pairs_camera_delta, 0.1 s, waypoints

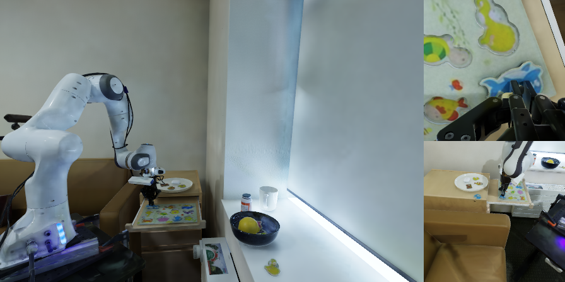R -349 360 1209, 3 99 13, -93 -3 37, 11. Camera 506, 0 -99 -13

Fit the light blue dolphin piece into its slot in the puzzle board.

position x=+2 y=+2 z=+3 rotation rx=+0.2 ry=-0.3 rz=-0.1 grip=-11
